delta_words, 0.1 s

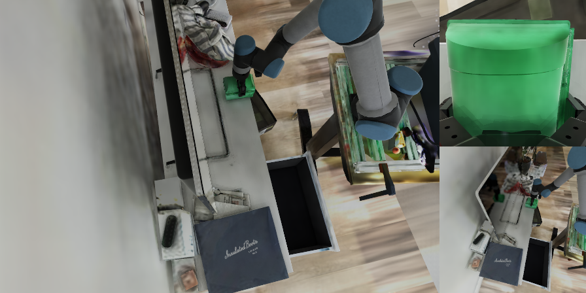R 95 1087 659, 0 100 0, 16 0 -99, 85. Camera 1615, 1 95 32, 100 -1 0

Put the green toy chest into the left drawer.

R right 0 tipaway 0 close 40
